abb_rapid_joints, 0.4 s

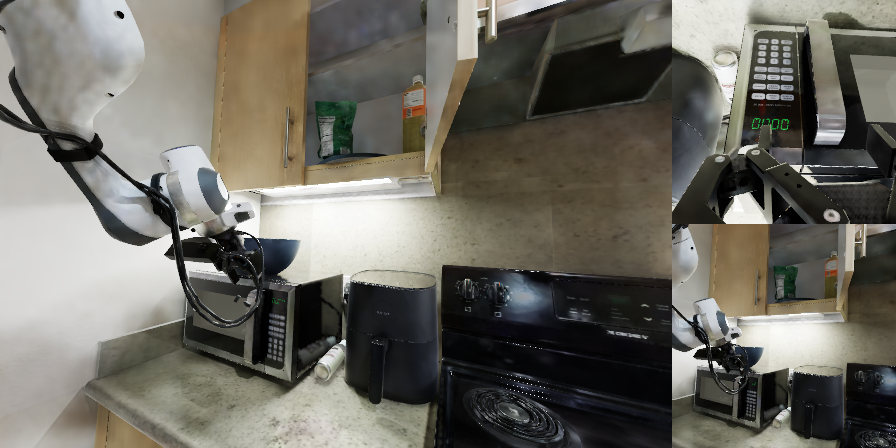R joints -18 -10 37 -138 -24 162 44, 574 188 289, 57 -3 -82, 3 100 -1, 76. Camera 74 -257 399, 92 37 8, 37 -93 3
MoveAbsJ [-17.9,-9.9,36.7,-137.7,-23.7,161.9,43.8], vmax, fine, tool0;
g_MoveTo 75.8;

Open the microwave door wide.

MoveAbsJ [-20.1,5.6,40.6,-125.3,-40.2,154.1,58.9], vmax, fine, tool0;
g_MoveTo 55.8;
